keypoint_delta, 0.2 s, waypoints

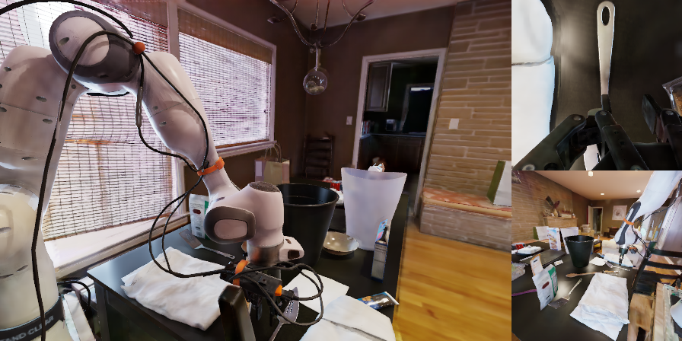R 32 497 536, 3 100 0, -86 3 52, 37. Camera 556, 0 21 98, 100 -1 0

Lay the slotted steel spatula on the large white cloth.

R518500506496501496489499501
